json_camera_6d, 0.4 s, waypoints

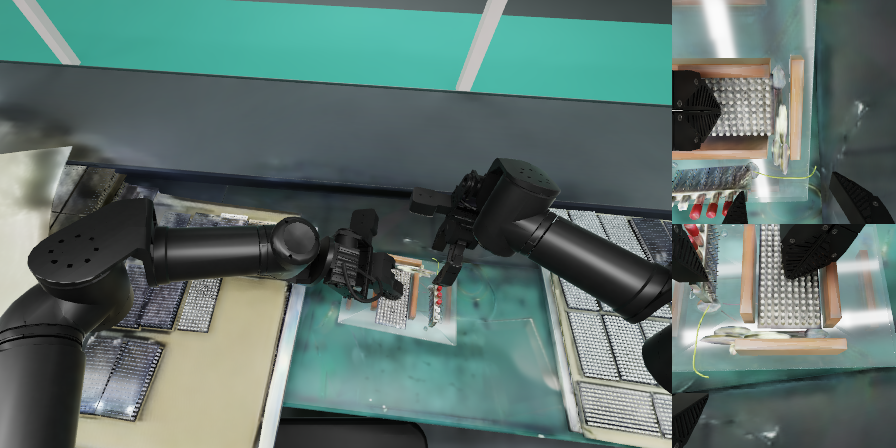R 235 105 767, -15 68 72, 20 -69 70, 98. L 128 155 734, 42 45 79, 89 -4 -45, 0. Camera 740, 0 -50 -87
{"right": {"position": [0.235, 0.105, 0.767], "rotation": [-0.969, -0.245, 0.030, 0.196, -0.690, 0.697], "gripper": 0.098}, "left": {"position": [0.128, 0.155, 0.734], "rotation": [0.177, -0.890, 0.420, 0.891, -0.036, -0.453], "gripper": 0.000}}

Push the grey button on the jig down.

{"right": {"position": [0.235, 0.097, 0.755], "rotation": [-0.970, -0.243, 0.020, 0.188, -0.694, 0.695], "gripper": 0.097}, "left": {"position": [0.128, 0.155, 0.734], "rotation": [0.177, -0.890, 0.420, 0.891, -0.037, -0.453], "gripper": 0.000}}
